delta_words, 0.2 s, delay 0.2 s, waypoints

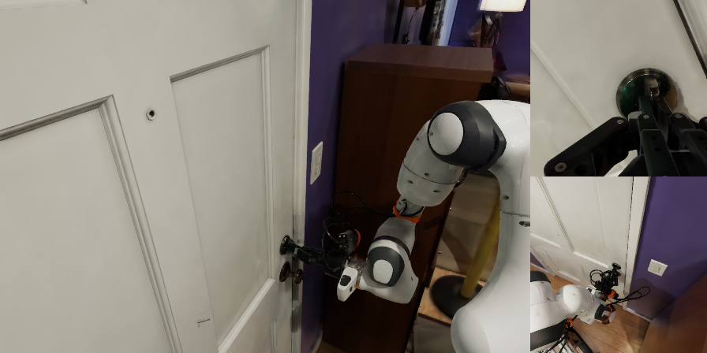R 58 695 745, -86 2 50, 44 51 73, 10. Camera 623, -2 51 86, 100 3 0

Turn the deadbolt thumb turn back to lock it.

R right 1 tipnear 1 tipleft 2 open 42
